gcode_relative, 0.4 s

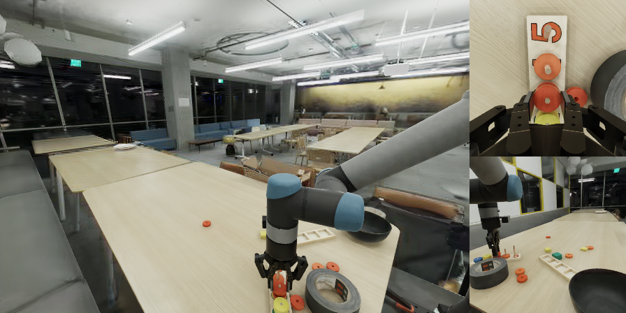R 472 129 50, -2 -1 -100, -94 -33 2, 34. Camera 401 542 511, 42 -87 -26, -90 -43 -1

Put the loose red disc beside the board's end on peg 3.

G91 G1 X-0.1 Y-0.1 Z-1.2 A0.0 B0.5 C0.0 S49.7
